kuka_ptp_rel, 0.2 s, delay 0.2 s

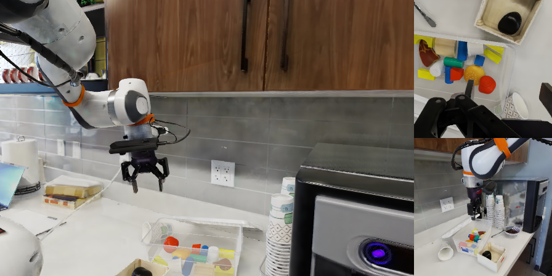R joints 10 -9 9 -133 -8 127 -5, 481 149 289, 10 -11 -99, -46 87 -14, 78. Camera -70 -408 545, 84 53 -11, 53 -85 3

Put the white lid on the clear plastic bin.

PTP_REL {A1 -0.28, A2 3.24, A3 0.00, A4 1.10, A5 -10.33, A6 1.06, A7 2.70}
GRIP(67.2)
